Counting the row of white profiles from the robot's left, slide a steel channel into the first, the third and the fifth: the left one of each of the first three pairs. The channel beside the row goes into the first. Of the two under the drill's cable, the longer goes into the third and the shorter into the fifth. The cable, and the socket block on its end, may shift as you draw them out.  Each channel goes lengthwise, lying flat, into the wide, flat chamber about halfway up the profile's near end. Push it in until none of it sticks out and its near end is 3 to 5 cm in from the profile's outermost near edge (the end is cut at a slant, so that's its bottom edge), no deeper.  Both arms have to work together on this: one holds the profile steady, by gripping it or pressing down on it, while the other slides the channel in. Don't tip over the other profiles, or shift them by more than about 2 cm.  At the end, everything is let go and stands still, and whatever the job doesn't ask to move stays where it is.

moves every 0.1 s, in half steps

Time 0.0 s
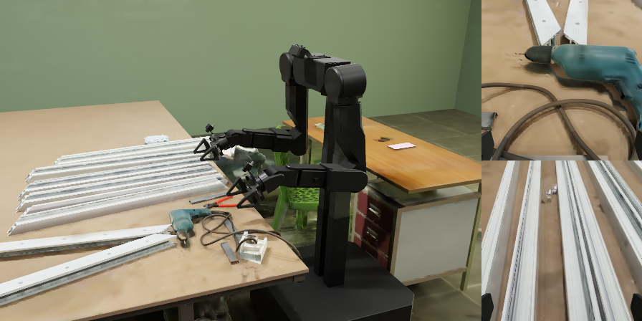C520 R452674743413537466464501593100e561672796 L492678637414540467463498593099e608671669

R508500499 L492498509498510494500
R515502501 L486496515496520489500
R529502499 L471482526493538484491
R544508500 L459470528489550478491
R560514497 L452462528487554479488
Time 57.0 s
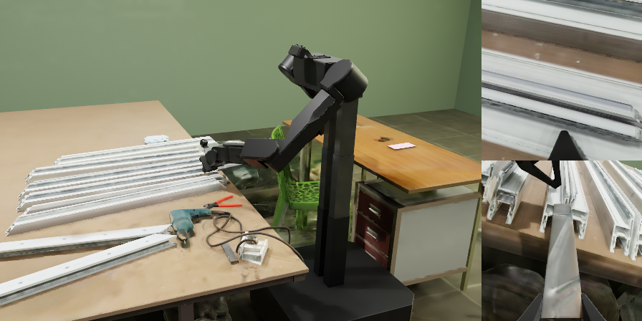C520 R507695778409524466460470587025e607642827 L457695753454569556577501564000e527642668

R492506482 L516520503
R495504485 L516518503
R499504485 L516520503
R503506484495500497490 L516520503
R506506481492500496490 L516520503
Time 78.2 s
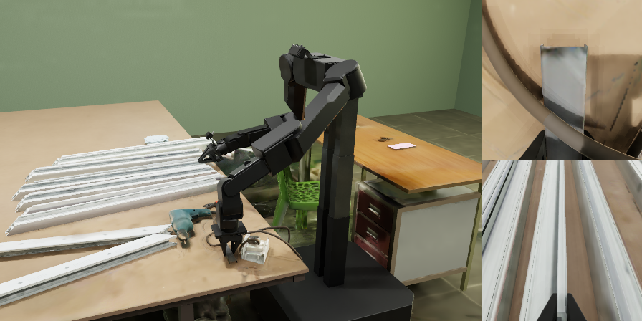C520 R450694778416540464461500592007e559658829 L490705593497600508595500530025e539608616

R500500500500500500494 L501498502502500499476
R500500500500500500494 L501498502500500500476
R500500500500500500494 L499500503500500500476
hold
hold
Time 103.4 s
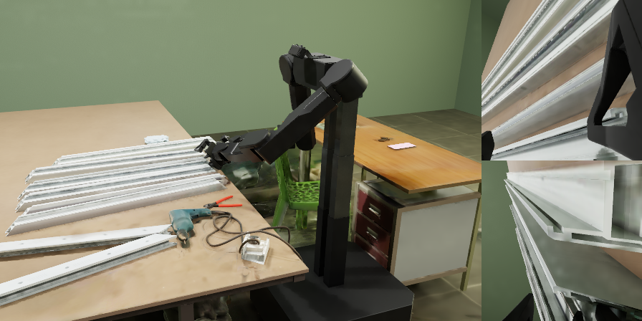C520 R458694777416535459536593507040e575667808 L454686774429534562559576525099e521636682

L510528491
L510528491
L510528491
L510528492
L510528491
L510528491
L510528491
L510528491
L510528491
L510528491
R504500501 L511504488
R506500500 L513482487
R505500509 L521466462
R502500518 L519454437
R497502530 L519436410504502505500
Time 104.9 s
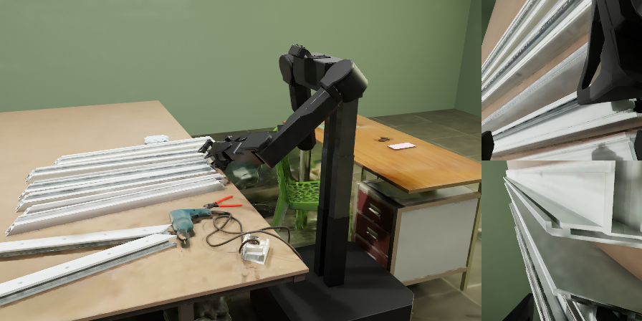C520 R459694777416535458536593507040e574667808 L459685766430540559562575523099e522636672

R493502542 L525418408504504505500e516478375
R490502552 L531410416506506504500
R486500555 L526402424509504508500
R488500548 L516416446504504507500
R490498541 L512430465504502507500
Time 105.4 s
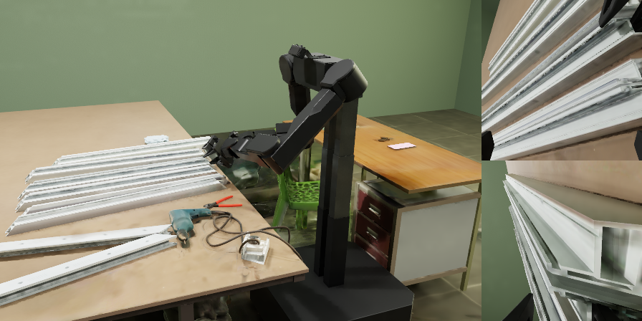C520 R457694783417536457536593508040e573666812 L466673746431540560563575522099e527632649

R501498535 L504450486504502505500
R508496531 L499462498504504505500
R533490536 L492468496504502505500
R552480542 L490470495
R577464548 L490470495
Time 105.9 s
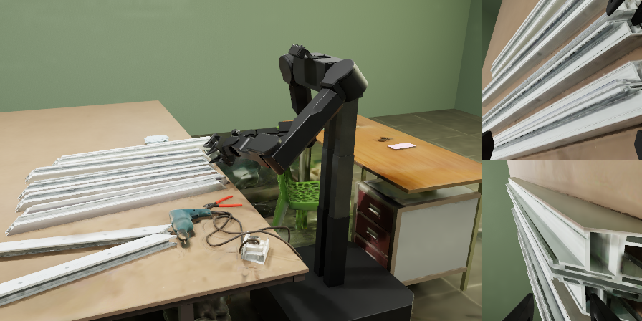C520 R462693788417536458537593507040e578664814 L468671746431540561563575522099e527631647

R583448549 L490472495
R563442538 L492478496
R547454529 L497488499
R525474517e530492494 L500496500
R515488514e520496491
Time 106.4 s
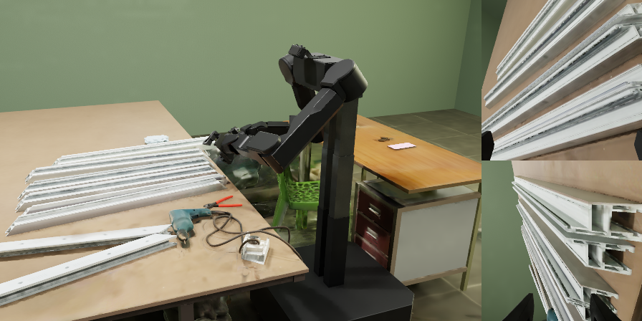C520 R473685793417535458536593507040e589659817 L467668745431538561561576523099e527630646

R508494512
R506494513
R506492513
R506492513
R507496508
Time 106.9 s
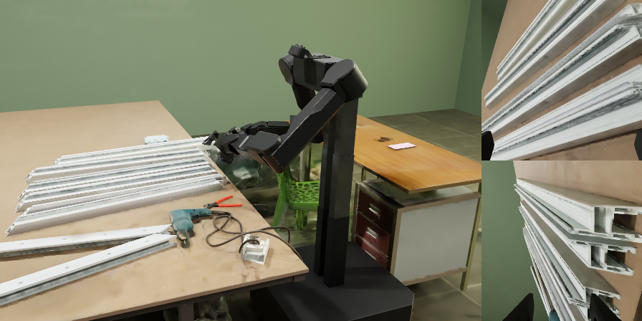C520 R473684794416535459535593507040e590659816 L467668745431538561561576523099e527630646

R508502506
R506502504
hold
hold
hold
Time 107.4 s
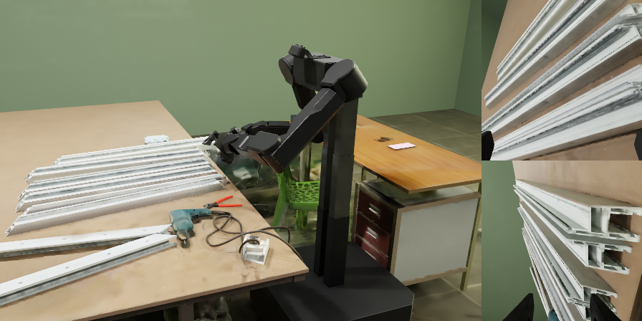C520 R473684794416535459536593507040e591659816 L467668745431538561561576523099e527630646

hold
hold
hold
hold
hold
